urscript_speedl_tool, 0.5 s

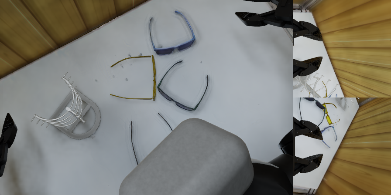R 269 888 420, -71 61 34, 43 -1 90, 46. L -389 873 105, -3 47 88, 100 -2 4, 50. Camera 1115, 0 98 18, 100 0 0

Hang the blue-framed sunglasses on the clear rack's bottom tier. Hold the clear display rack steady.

speedl(in_tool([-0.026, -0.099, 0.187, 1.02, -0.26, -0.56]), a=5) # right
rq_move(183) # right
speedl(in_tool([-0.096, 0.164, -0.138, -0.72, 0.42, 0.43]), a=5) # left
rq_move(168) # left
